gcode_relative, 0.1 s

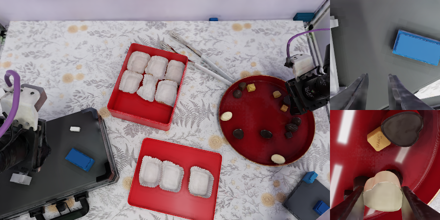R 394 -417 59, 19 7 -98, 36 -93 0, 34. L 259 256 229, 51 -13 -85, -25 -97 -1, 17. Camera 146 -1 755, 34 -2 -94, -3 -100 1

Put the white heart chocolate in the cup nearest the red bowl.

T1 G91 G1 X-9.1 Y12.4 Z1.1 A0.0 B0.3 C1.7 S22.6
T2 G91 G1 X0.0 Y0.0 Z0.0 A0.0 B0.0 C0.0 S17.4
